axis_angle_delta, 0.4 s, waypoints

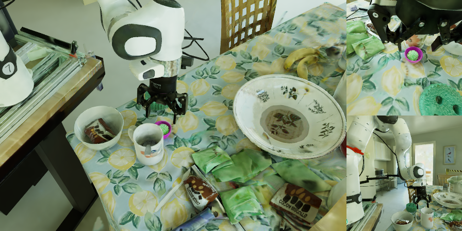R 457 126 69, 3 -21 -98, -99 -17 0, 77. Camera 729 -345 749, -28 57 -77, 90 44 0

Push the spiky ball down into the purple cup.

position: 0.1 -1.1 -4.6; rotation: 0.07 0.81 -0.58 0.2
